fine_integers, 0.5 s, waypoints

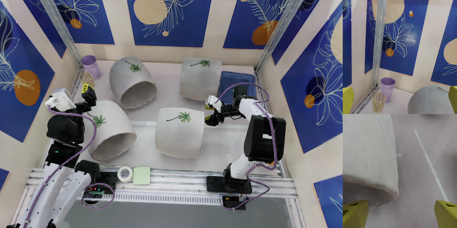R 313 -203 120, 19 76 -62, 97 -25 0, 64. L 246 330 373, 95 25 16, 23 -96 17, 93. Camera -180 -42 930, 51 1 -86, 3 -100 1
31261,-20284,12014,-19132,-14879,-9307,6382,24648,33005,37271,-19469,-4270,-23385,9300

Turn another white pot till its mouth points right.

35645,-21949,17933,-21346,-15269,-9916,6429,24641,33006,37297,-19462,-4271,-23394,9300
